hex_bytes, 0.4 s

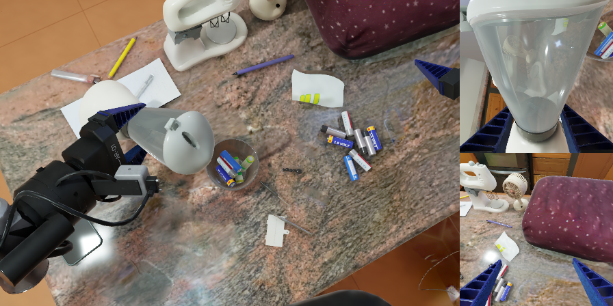R 338 667 355, -50 60 63, 79 2 61, 103. L -136 722 243, 59 40 70, 16 79 -59, 61. Camera 886, 0 97 26, 100 0 0

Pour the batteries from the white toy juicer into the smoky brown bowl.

80080080080080080000083F89E73E7E099A4D3CF3
